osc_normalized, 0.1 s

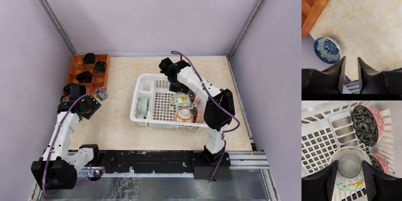R 344 -168 158, 36 -38 -85, -38 -89 24, 52. L 226 336 146, 47 0 -88, -61 -73 -33, 24. Camera -154 -17 947, 48 3 -87, 0 -100 -3

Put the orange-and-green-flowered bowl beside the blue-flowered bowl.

[0.001, 0.023, 0.039, 0.072, 0.003, -0.021, 0.73, 0.001, -0.057, 0.035, -0.044, -0.056, -0.012, 0.43]
